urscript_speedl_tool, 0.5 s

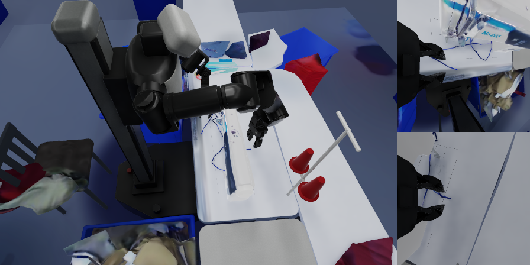R 290 1040 649, 0 100 0, 40 0 -92, 40. L 37 1035 822, 0 87 -50, -100 1 2, 40. Camera 1111, 0 82 57, 100 0 0

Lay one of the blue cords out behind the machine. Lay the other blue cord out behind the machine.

speedl(in_tool([-0.015, -0.009, 0.092, 0.02, -0.10, 0.08]), a=5) # right
rq_move(197) # right
speedl(in_tool([0.020, 0.015, 0.107, -0.07, -0.05, 0.11]), a=5) # left
rq_move(189) # left
